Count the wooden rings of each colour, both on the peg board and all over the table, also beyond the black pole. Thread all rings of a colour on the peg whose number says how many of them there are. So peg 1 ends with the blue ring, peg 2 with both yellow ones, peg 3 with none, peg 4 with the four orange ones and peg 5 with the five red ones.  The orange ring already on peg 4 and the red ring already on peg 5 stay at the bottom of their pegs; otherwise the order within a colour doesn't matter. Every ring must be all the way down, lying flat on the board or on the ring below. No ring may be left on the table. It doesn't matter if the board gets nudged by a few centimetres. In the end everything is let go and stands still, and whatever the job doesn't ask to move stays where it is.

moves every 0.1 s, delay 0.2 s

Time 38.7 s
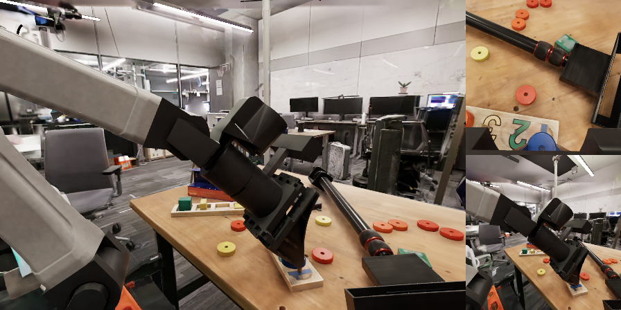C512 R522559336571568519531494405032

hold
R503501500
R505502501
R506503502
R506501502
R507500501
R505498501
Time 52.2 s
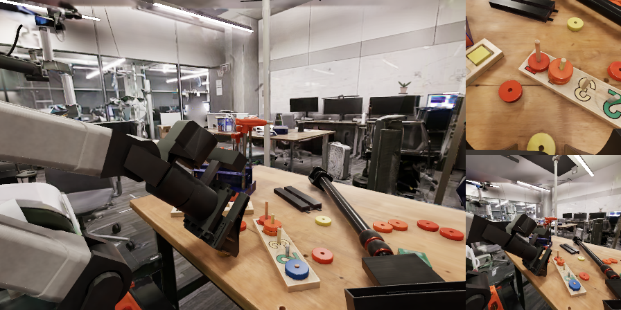C512 R495566356556568547565500424058

hold
hold
R500500500501500500460
R500500500501500500460
R500500500501500500460
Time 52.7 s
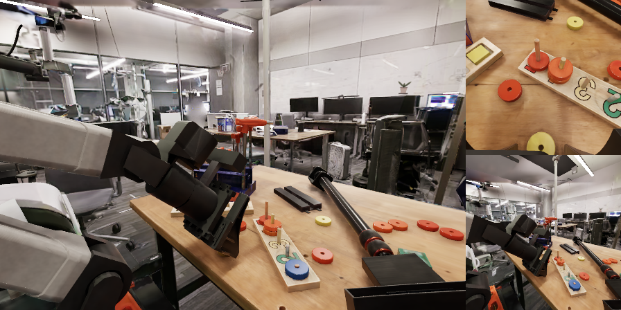C512 R495567355556568547564500423044

R500499500501500500468
R500499500501500500468
R500499501501500500468
hold
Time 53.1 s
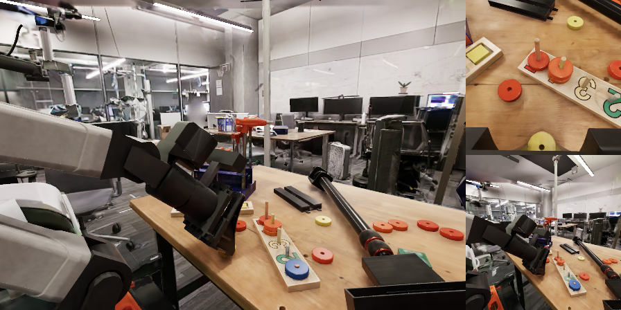C512 R495567355556568547564500423032

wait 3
R501487500
R503474499500501500490
R517460491498505499490
R531449485497508497490
R539459479495509497490
R537477478492507499490
R530493479490505502490
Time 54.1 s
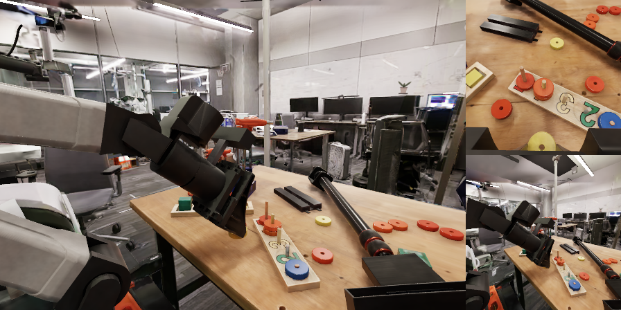C512 R503554353564564543557499418032

R526498483491504502490
R525494487494503500490
R525490490495502497490
R523489494497501496490
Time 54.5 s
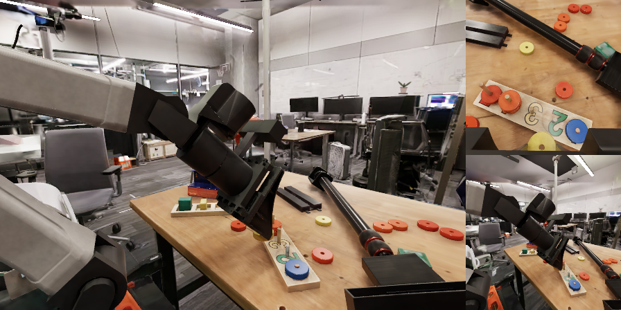C512 R513554346565570530548494412032

R521491498498500496490
R519493500499501496490
R518494501500501496490
R517494502500501496490
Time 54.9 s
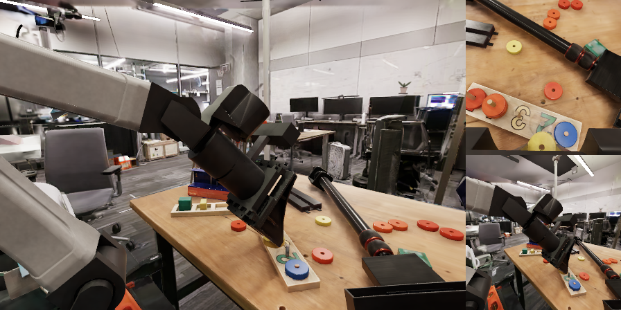C512 R516555344565571527546492411032

R515496502501502497490
R512500502502502498490
R510502503502503499490
R508503502502502499490
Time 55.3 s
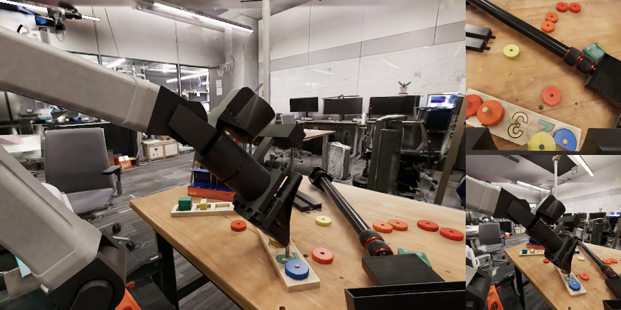C512 R519556344567569527545492411032

R505504501
R503504500
R503504499
R503503499
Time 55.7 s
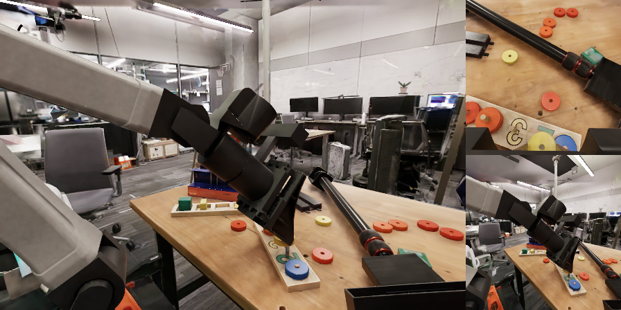C512 R520555345568567528543493410032

R502504499
R501503499
R501502499
hold
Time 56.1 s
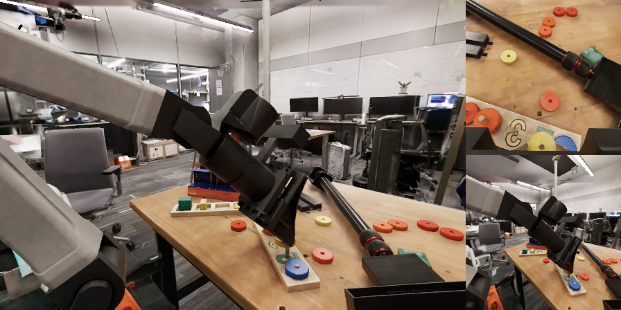C512 R521556345568568527543493410032

hold
hold
hold
R501502502503503501490
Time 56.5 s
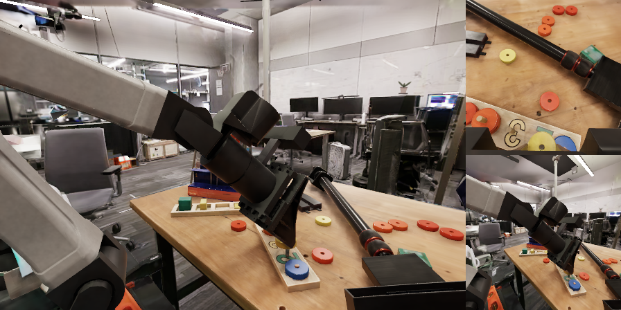C512 R521556345568568527543493410032

R502504504505505502490
R502505504506506503490
R501504504505505503490
R500503503504504502490
R500501502502502501490
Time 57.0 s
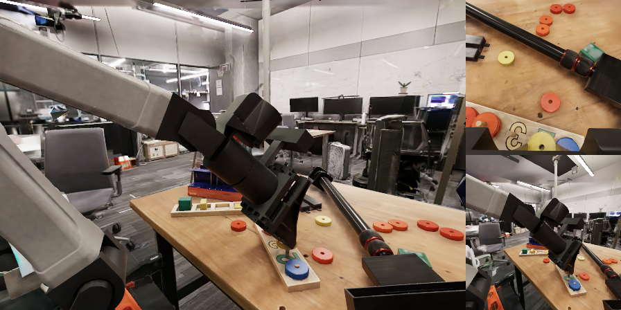C512 R521558346568568527539498408032

hold
hold
hold
R499501501501501500490
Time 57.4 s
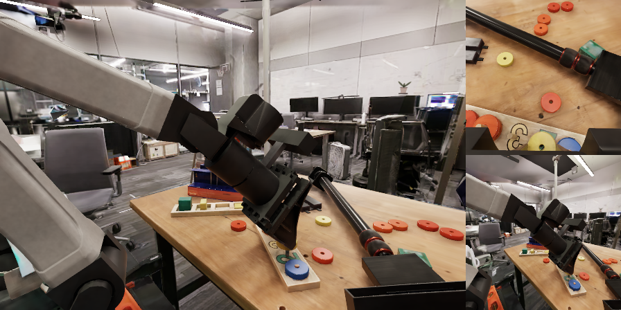C512 R521558346568568527537500407032

R499501501502502501490
R499502501
R499503501
R499504501500500502490
R499504500
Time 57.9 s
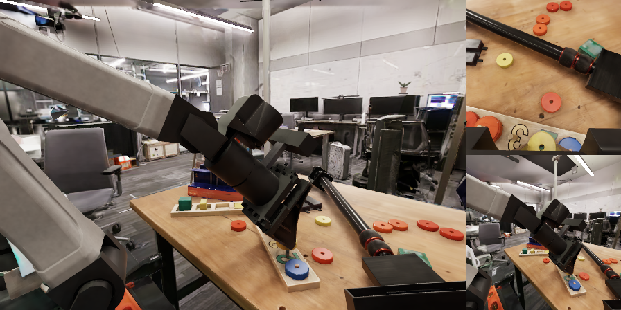C512 R521558346568568527535502407032

R499504500
R499503500
R499504499499500502490
R498504499
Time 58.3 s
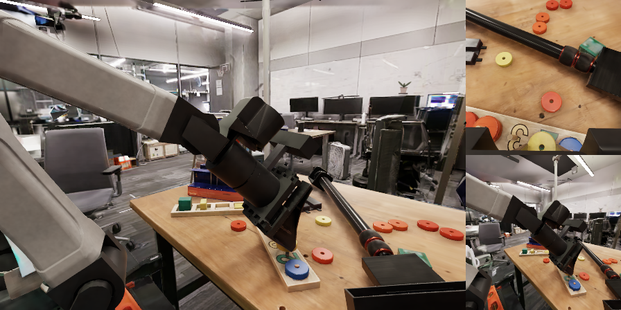C512 R522559346567569527535502406032

R498504499
R498503499
R498503499
R498503499
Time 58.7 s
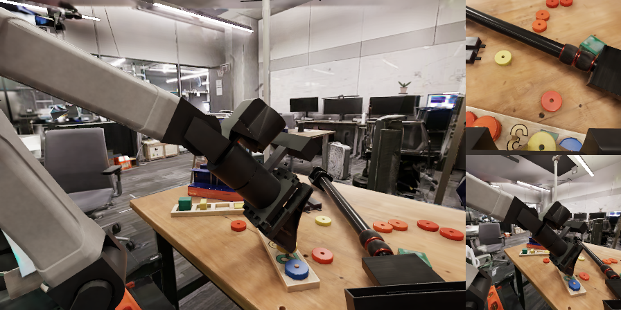C512 R521560346566570526535502406032

R498503499
R498502500
R499502499
R499502499
R499502500
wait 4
R500501500499500501490
R501502500498499501490
R501502501
R503501501498498499490
R503499501
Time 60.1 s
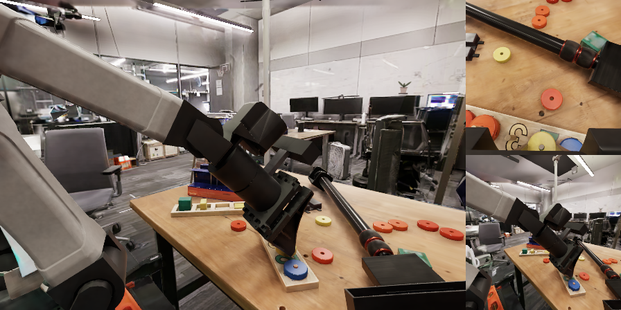C512 R521561346565571526535502406032

R503498500
R503497500499498498515
R503497500499499498515
R503497501499498498514
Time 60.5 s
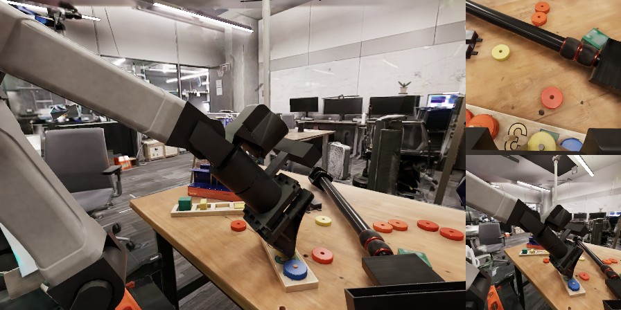C512 R521562346565572526535502406032

R503497501499498498500
R503497500
R503497500
R502497501
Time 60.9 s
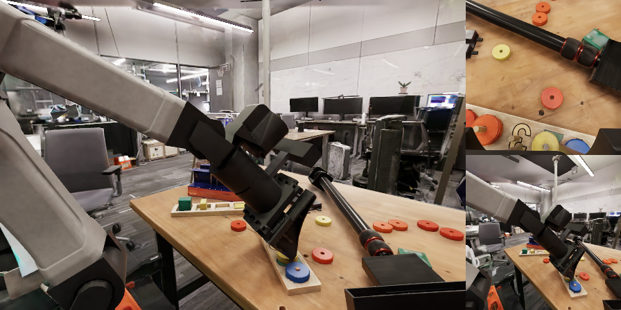C512 R521562346565572526536501407046

R502497501
R502498501
R501498500
R501498501
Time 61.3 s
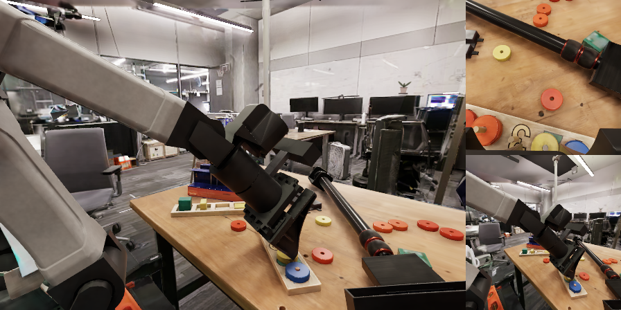C512 R522562346565571526537500407046

R501498501
R501498501
hold
R501498500
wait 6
R501484501
R501469501
R506458510500501499500
R508458517500502501500
R509478525499503503511
R511500527497506506511
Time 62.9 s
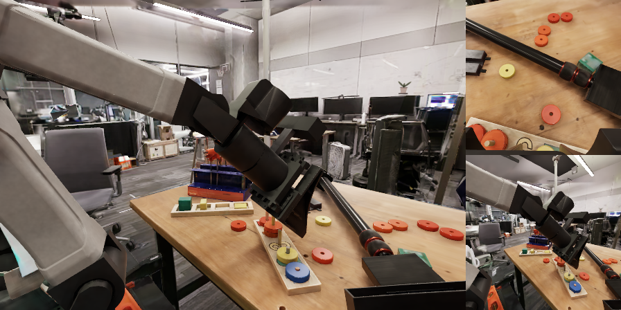C512 R526550349569567528538500407046

R511517526496508508506
R507517517497508507500
R513510517498508504500
R518506521500508501500
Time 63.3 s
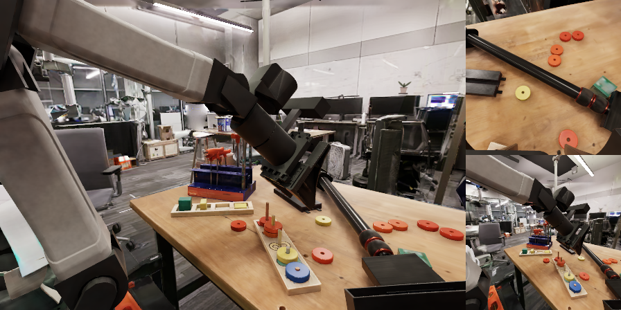C512 R532547362567569527538500407058

R524507529500508500500
R518508524500506500500
R519511521500506499500
R520511518501507498500
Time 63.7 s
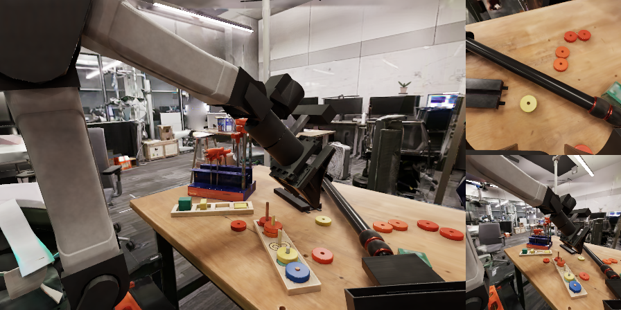C512 R538549368567570524534499406058

R521512519501506497500
R519512518501505497500
R515509515502505498500
R513507511502504498500
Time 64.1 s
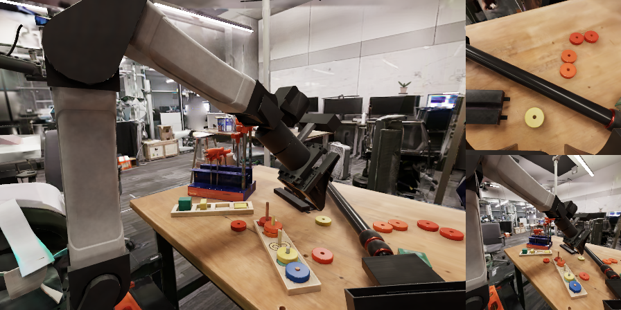C512 R543554374568570522532499405058

R511506508502504498500
R509507505501503498500
R508508504501503498500
R507508504
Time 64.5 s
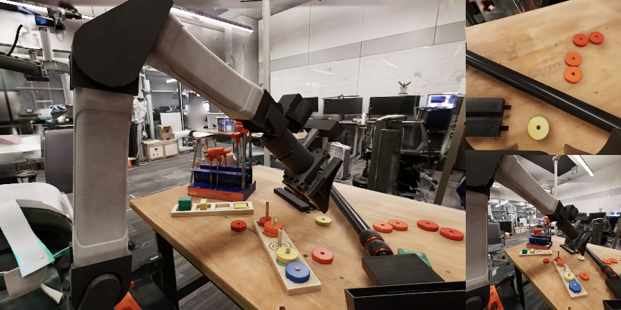C512 R546557377569570521530499405058

R507509503
R506510502
R504510501
R502507500
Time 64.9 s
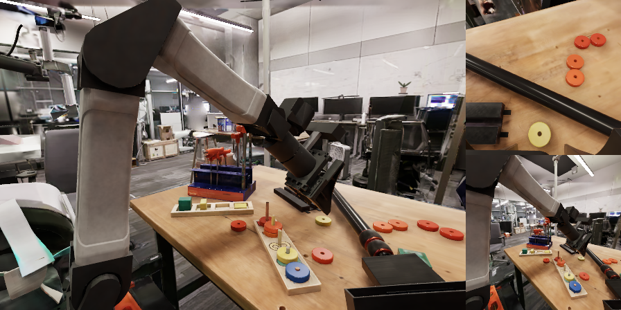C512 R548558378570568521530499405058

R501506499
R501505498
R500506498
R500506498
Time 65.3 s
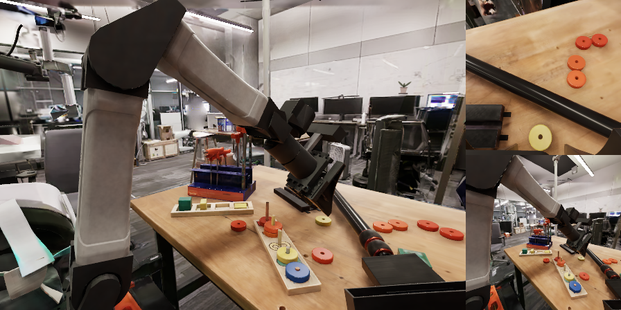C512 R549559379570568522530500405058

R500506498
R499506498
R498505499
R498503499
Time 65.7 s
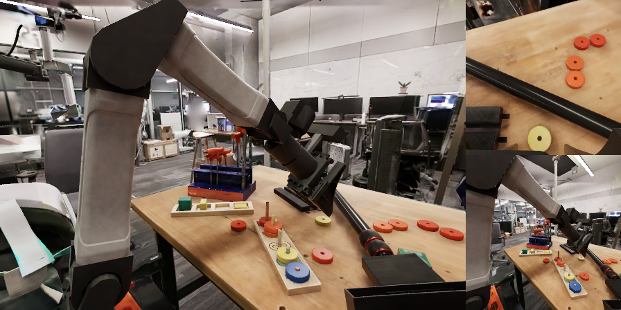C512 R549560379571568520528500404058

R498503499
R498503499
R498503499
R497503499
R498503499
R498502500
hold
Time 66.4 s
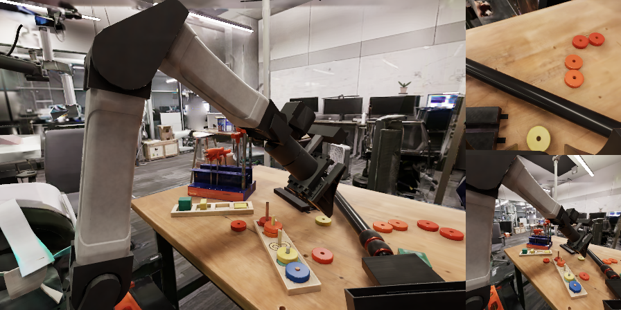C512 R549560378571568520527500404058

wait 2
R500502503
R500504505
R501506505
R503506504
R505505503
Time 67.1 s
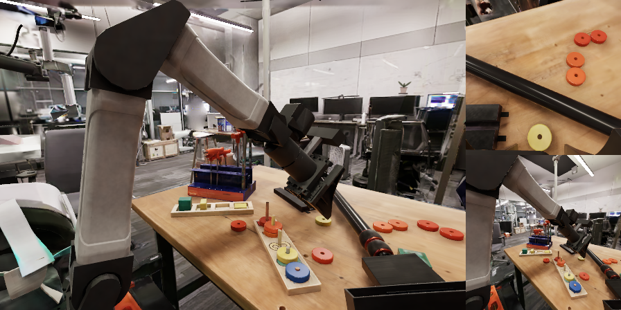C512 R548562379570569520528499404058

R506504502
R507505502
R507505502
R507505501
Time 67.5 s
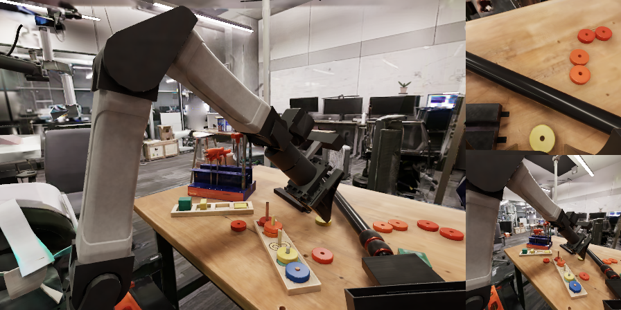C512 R549564380570569520528499404058

R507504501
R506503500
R506503500
R506502499
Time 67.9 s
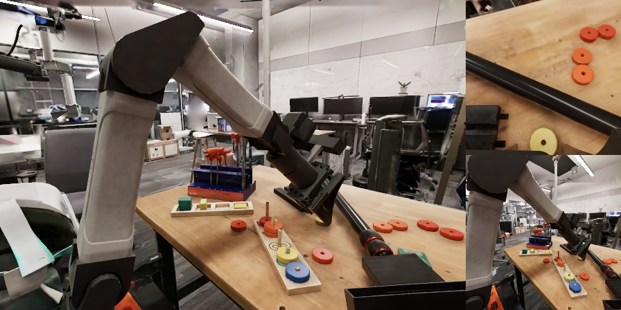C512 R550566381570569520528499404058

R505502499
R504501498
R504500498
R504500498
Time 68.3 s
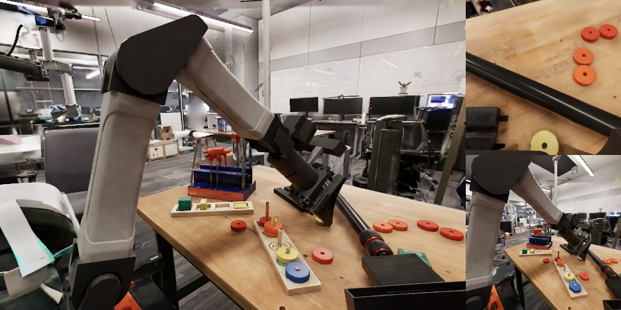C512 R551567381570569520528499404058

R503500498
R502500498
hold
hold
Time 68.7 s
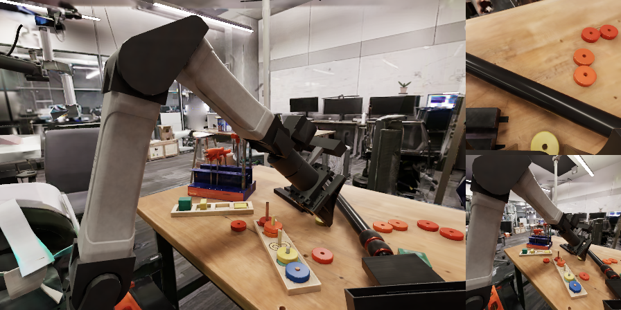C512 R551567381570568520528499404058

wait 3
R501500499500500500460
R500500499500500500460
R500500500500499500460
R500500500500499501468
R499500500500499501468
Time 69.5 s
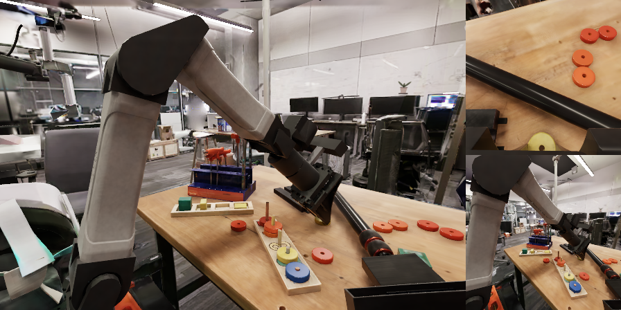C512 R551567381570568520528499404032

R499500501500499501468
R499500502
R499500502
R499500502
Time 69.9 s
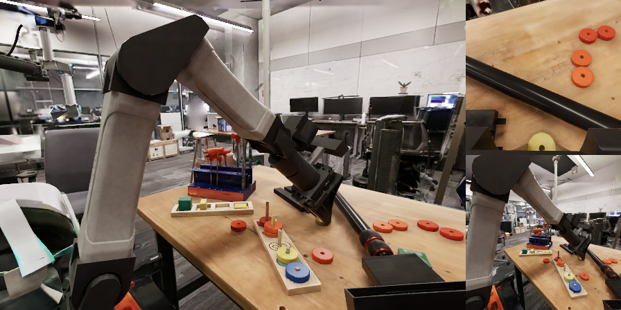C512 R552567381571568520528500404032

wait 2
R498487498
R496473497
R484461483498498500490
R474448470498496498490
R469447462498495496490
R466458458498495496490
R465477459496495499490
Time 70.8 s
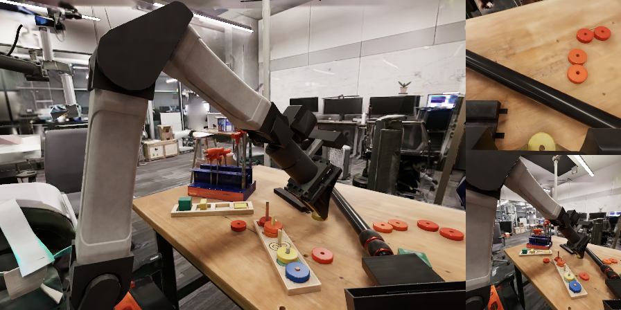C512 R547559377569569521530499405032

R471494471495495502490
R470498471495495503490
R469496470496495501490
R464492463496494500490
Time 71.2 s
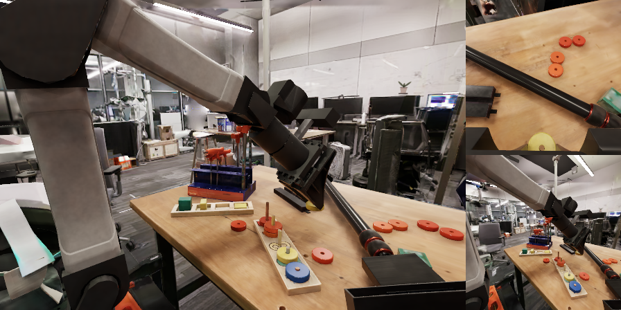C512 R540551366571567522533496406032

R473490471497496499490
R474492473497495498490
R471497472497494499490
R466502466497494500490
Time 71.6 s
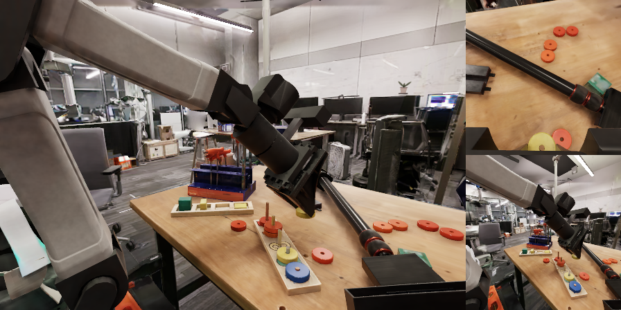C512 R532548357570567523537493407032

R469502467497495500490
R474502474497495499490
R477505481497494500490
R482506487497495501490
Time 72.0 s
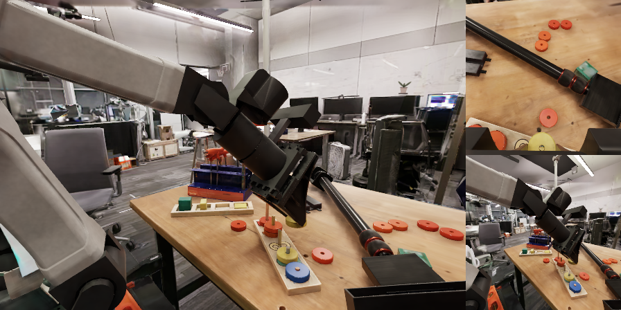C512 R525549346570567524540491409032

R487508492499497501490
R492510496500499501490
R493511497
R496507498502501499490
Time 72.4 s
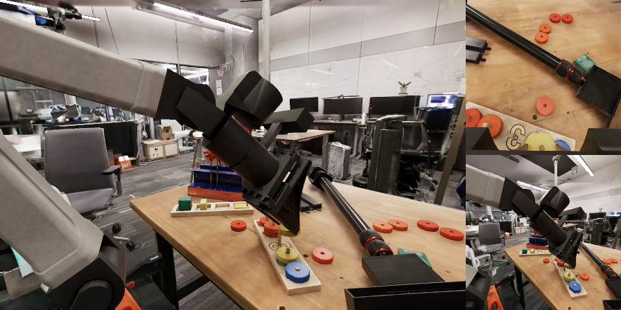C512 R522551344568569525543490410032

R500504499503502498490
R503503501504502497490
R505502503504503496490
R505502503504503496490
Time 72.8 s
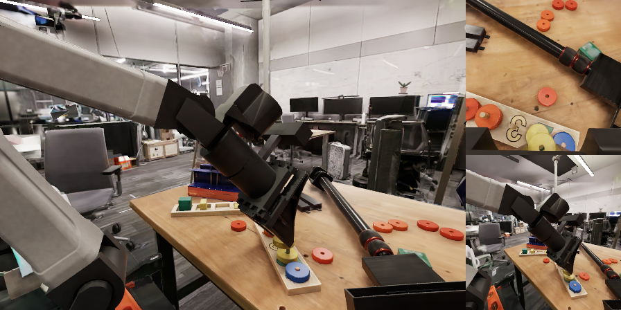C512 R520555343565571525543491410032

R505501503504503497490
R504499502503502497490
R504498502503502497490
R503498502503502497490
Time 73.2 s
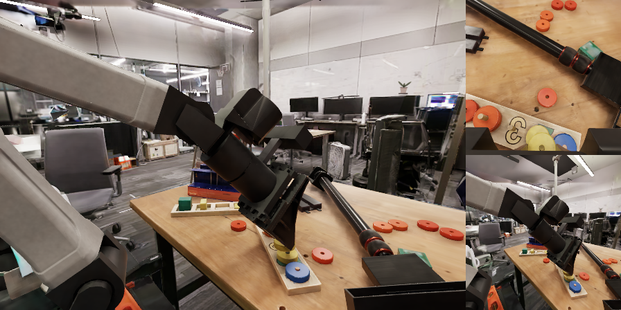C512 R520556343566570525543492410032

R503498502503502498490
R502498501502502498490
R501498501
R501498500
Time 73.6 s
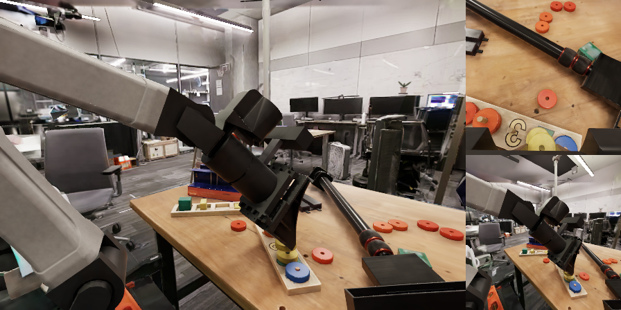C512 R521556344567569526542493409032

hold
R500497499
R500497499
R500497500
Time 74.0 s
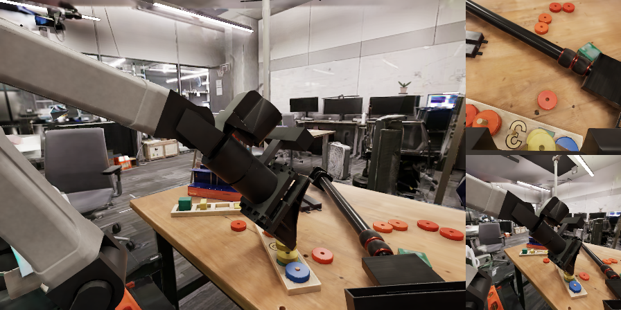C512 R521557344568569526541494409032

hold
hold
hold
R501502500501502501490
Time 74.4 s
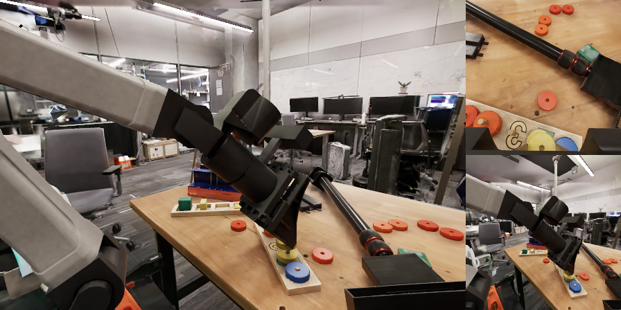C512 R521556344568568526541494409032

R502504502503503501490
R503505502503503501490
R503505503503503502490
R501506502502502502490
R501506502
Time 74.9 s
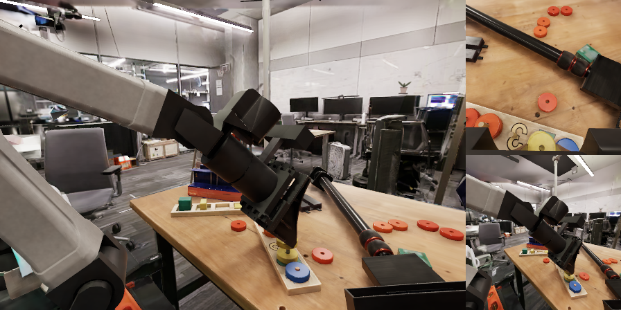C512 R521556344569567526539496408032

R500507501
R500507501
R500507500
R499507500
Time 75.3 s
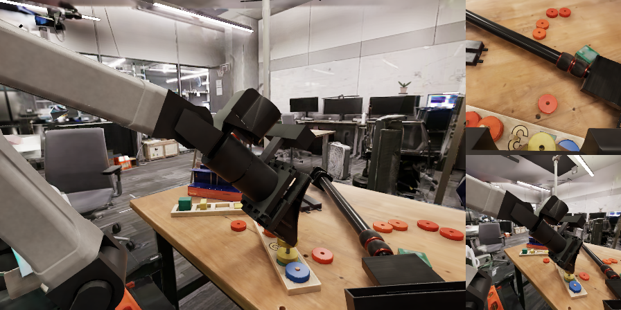C512 R522556345570567526538498407032

R499505500
R499503500
hold
hold
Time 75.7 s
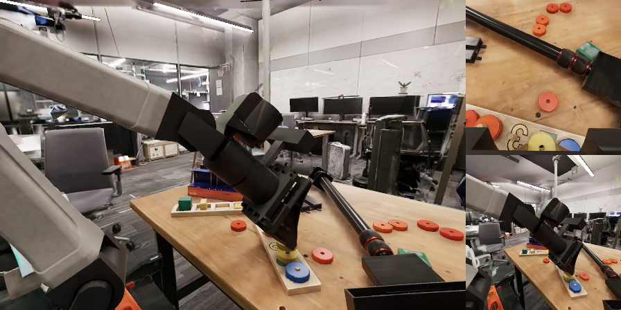C512 R521557345568568526538498407032

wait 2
R500501501501501501490
R500502500
R500503500
R500503500500501501490
R500502500
R500502500500500501490
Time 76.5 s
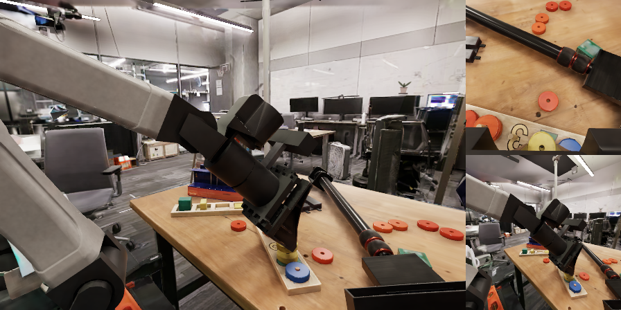C512 R521558345568569526537499407032

R500502500500500502490
R500503500
R499504499
R498504498
